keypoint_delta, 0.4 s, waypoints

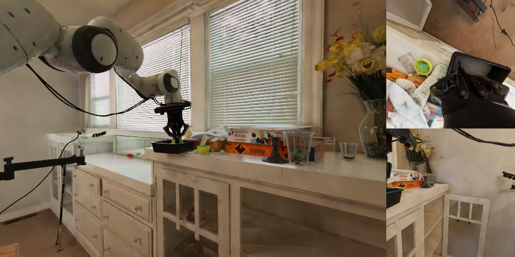R -77 101 916, 9 100 -2, -97 9 24, 8. Camera 152, 0 4 100, 100 1 0

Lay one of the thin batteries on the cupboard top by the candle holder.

R538455484509498513526499511
